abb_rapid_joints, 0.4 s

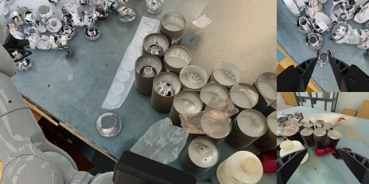R joints 12 56 -6 -128 55 32 48, 255 -422 245, 76 29 -58, 36 -93 1, 89. L joints 158 37 -83 -44 -151 47 -15, 392 672 69, 15 11 -98, 57 -82 -1, 44. Camera -2 1 989, 41 16 -90, 36 -93 0
T_ROB_R: MoveAbsJ [11.5,56.4,-6.2,-127.9,55.0,31.9,48.4], vmax, fine, tool0;
T_ROB_R: g_MoveTo 89.1;
T_ROB_L: MoveAbsJ [158.2,37.0,-82.9,-43.8,-151.0,46.9,-15.2], vmax, fine, tool0;
T_ROB_L: g_MoveTo 43.9;

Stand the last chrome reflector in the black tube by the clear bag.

T_ROB_L: MoveAbsJ [161.1,37.0,-84.1,-42.5,-151.7,46.2,-15.7], vmax, fine, tool0;
T_ROB_L: g_MoveTo 43.7;
